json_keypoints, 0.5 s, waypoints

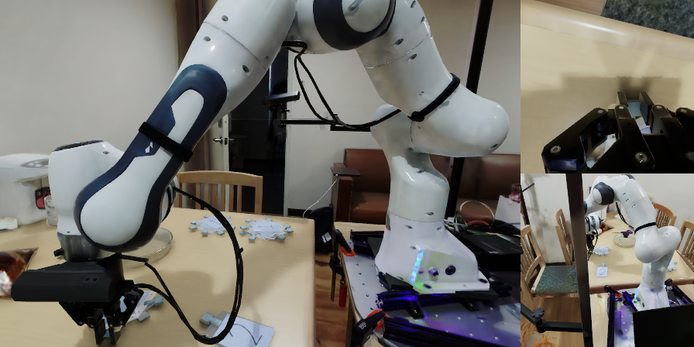R 588 262 22, 0 0 -100, 98 18 0, 21. Camera 257 609 417, 16 -96 -23, -99 -16 1
{"arm": {"points": [588.4, 262.0, 141.6, 568.1, 258.1, 21.7, 608.3, 265.4, 21.6]}}

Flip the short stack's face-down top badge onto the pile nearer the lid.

{"arm": {"points": [562.5, 237.5, 181.6, 551.7, 235.4, 61.7, 571.9, 239.1, 61.6]}}
